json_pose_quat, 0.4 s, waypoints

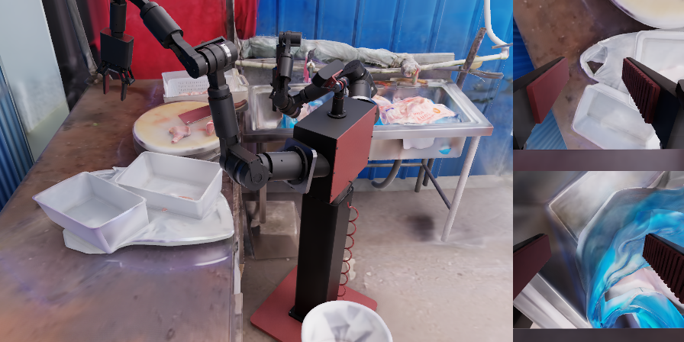R 443 -420 -30, -2 1 -100, 3 -100 -1, 86. L 528 477 360, 28 2 -96, -90 -34 -27, 54. Camera -680 1331 1002, 48 -67 -56, -81 -59 0
{"right": {"position": [0.443, -0.420, -0.030], "rotation": [0.006, -1.000, -0.015, 0.008], "gripper": 0.086}, "left": {"position": [0.528, 0.477, 0.360], "rotation": [0.091, -0.811, 0.567, -0.109], "gripper": 0.054}}

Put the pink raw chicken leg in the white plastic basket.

{"left": {"position": [0.461, 0.369, 0.252], "rotation": [-0.066, -0.795, 0.587, -0.135], "gripper": 0.056}}
